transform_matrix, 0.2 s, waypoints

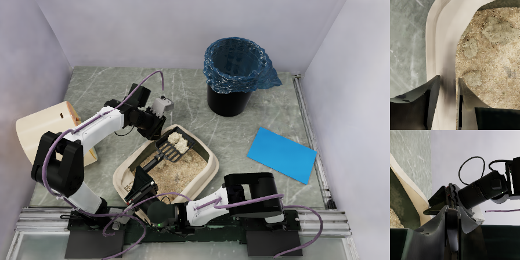R 117 155 192, 74 68 -3, 5 -1 100, 11. L 296 114 113, 24 -50 -83, -73 -65 18, 21. Camera -182 -1 965, 51 -3 -86, -1 -100 3
right matrix: -0.675 0.046 0.737 0.117 0.737 -0.008 0.676 0.155 0.037 0.999 -0.028 0.192; gripper: 0.011
left matrix: 0.636 -0.735 0.236 0.296 -0.568 -0.653 -0.501 0.114 0.523 0.184 -0.832 0.113; gripper: 0.021

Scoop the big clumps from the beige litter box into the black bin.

right matrix: -0.623 0.036 0.781 0.161 0.782 0.025 0.623 0.132 0.003 0.999 -0.043 0.246; gripper: 0.000
left matrix: 0.642 -0.732 0.226 0.293 -0.579 -0.657 -0.483 0.119 0.502 0.179 -0.846 0.105; gripper: 0.012
